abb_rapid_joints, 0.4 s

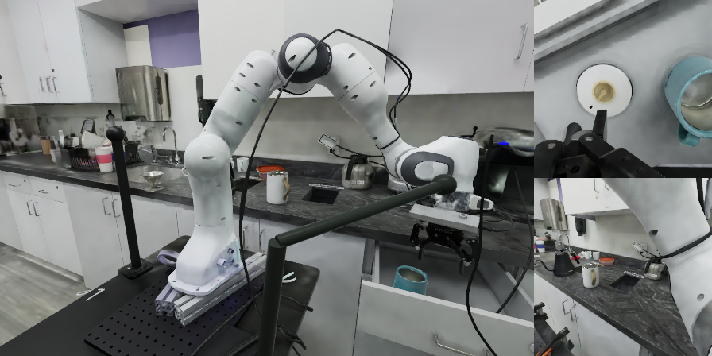R joints -61 33 -12 -109 6 141 -53, 173 -609 -15, -7 -2 -100, 42 90 -5, 88. Camera -553 -419 389, 88 39 -26, 41 -91 0
MoveAbsJ [-61.2,33.3,-12.3,-108.6,6.2,140.9,-52.6], vmax, fine, tool0;
g_MoveTo 88.2;

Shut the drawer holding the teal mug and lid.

MoveAbsJ [-60.2,28.6,-13.1,-114.8,5.3,144.0,-52.0], vmax, fine, tool0;
